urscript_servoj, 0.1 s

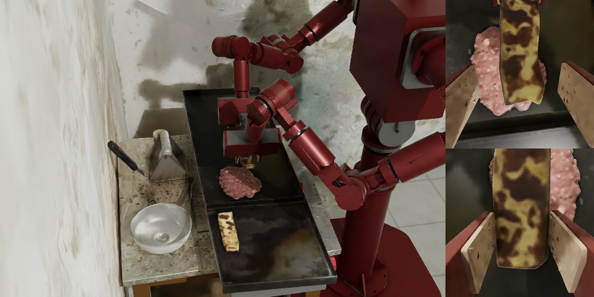R joints 149 -104 -109 -60 32 105 -51, 429 5 158, 2 42 -91, 100 -6 0, 35. L joints 35 98 -55 -79 -52 104 38, 437 98 188, -3 -49 -87, -100 6 0, 53. Camera 685 1262 1143, -12 -78 -61, -99 15 0
servoj([2.5973, -1.8181, -1.8999, -1.0431, 0.5631, 1.8293, -0.8951]) # right
rq_move(136) # right
servoj([0.6126, 1.7064, -0.9580, -1.3709, -0.9067, 1.8087, 0.6593]) # left
rq_move(72) # left

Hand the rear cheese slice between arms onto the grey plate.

servoj([2.6054, -1.8140, -1.9271, -1.0444, 0.5871, 1.8238, -0.8751]) # right
rq_move(151) # right
servoj([0.6282, 1.6995, -0.9186, -1.3576, -0.9127, 1.7597, 0.6655]) # left
rq_move(74) # left
